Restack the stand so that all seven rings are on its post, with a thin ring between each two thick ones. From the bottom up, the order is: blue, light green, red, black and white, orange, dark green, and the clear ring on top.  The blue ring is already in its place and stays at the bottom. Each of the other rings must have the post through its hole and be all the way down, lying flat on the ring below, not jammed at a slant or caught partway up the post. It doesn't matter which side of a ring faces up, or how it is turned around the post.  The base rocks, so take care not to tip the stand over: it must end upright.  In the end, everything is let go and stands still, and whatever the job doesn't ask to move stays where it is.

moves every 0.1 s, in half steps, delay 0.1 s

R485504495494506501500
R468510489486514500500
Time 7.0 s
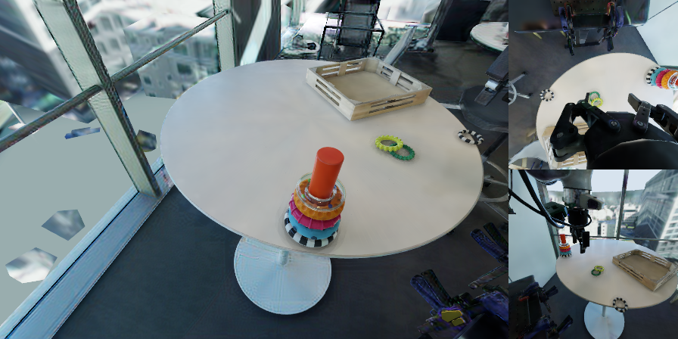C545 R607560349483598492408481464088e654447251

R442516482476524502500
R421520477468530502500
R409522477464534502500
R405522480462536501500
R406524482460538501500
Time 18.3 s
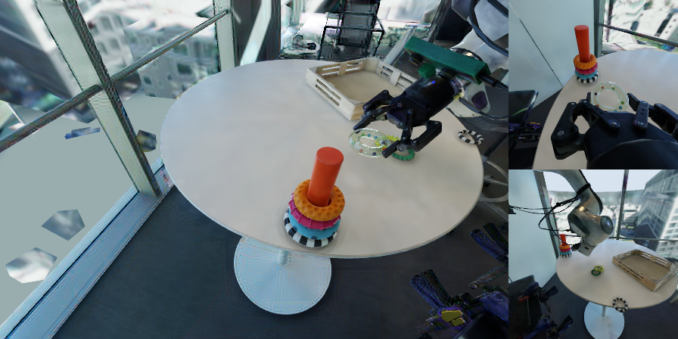C545 R557585351424558469462500593083e630460290

R511570541500506500490
R511572541500506502490
R510560535
R507556529498504502490
R502548526
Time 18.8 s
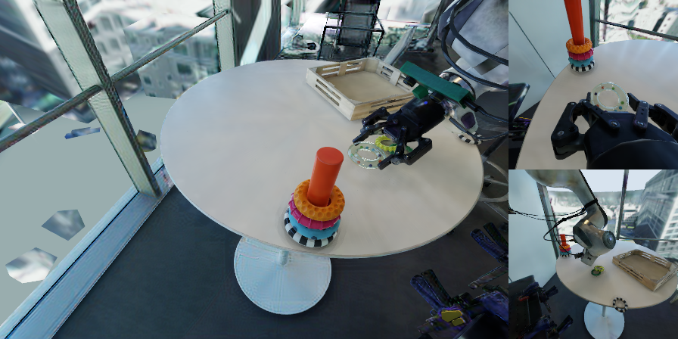C545 R561596355423558472466500594083e628466298

R498542525
R496532521
R495528519
R495524517
R495524515
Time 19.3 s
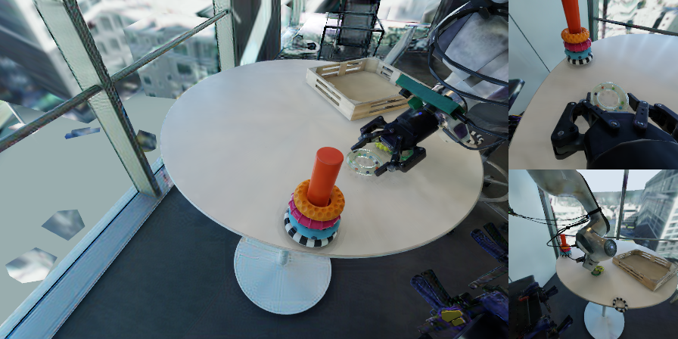C545 R562602356423558472467501594083e626469302

R494524513
R494524513
R494524513
R492518514
R492512514
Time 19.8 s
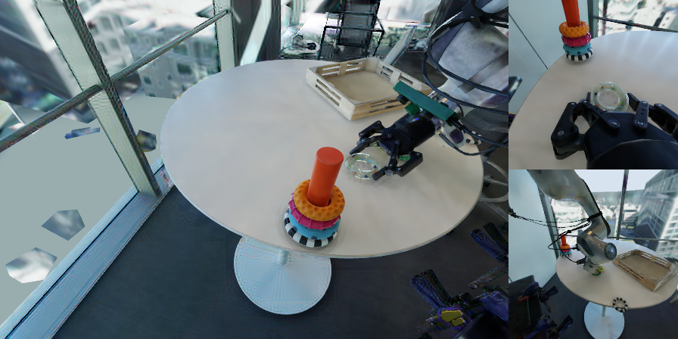C545 R562606356423558472467501594083e625471304

R492506512
R492502512
R492502512
R493502509
R495502505
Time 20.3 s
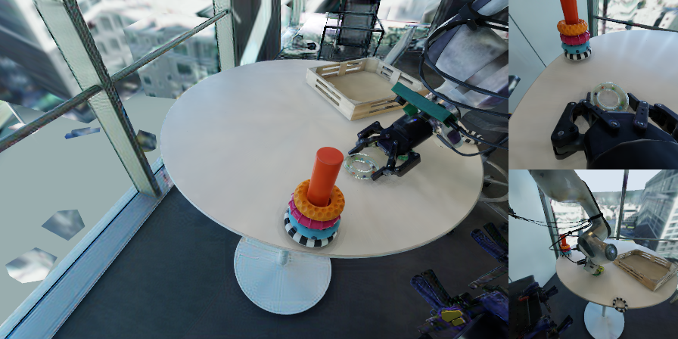C545 R561606358423558473467500594083e625472305

R496502501
hold
hold
hold
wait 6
R502500498500500498514
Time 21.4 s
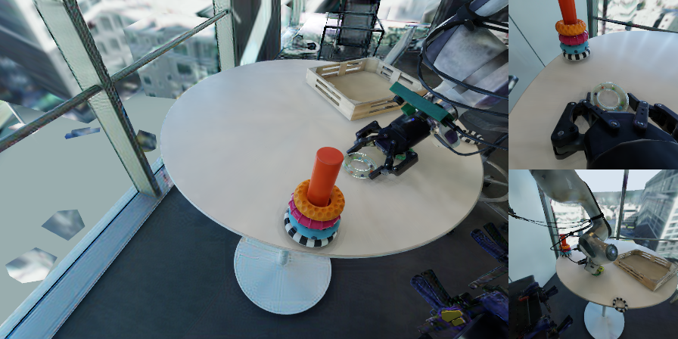C545 R561607358423557473467500594083e625473305

hold
hold
hold
hold
hold
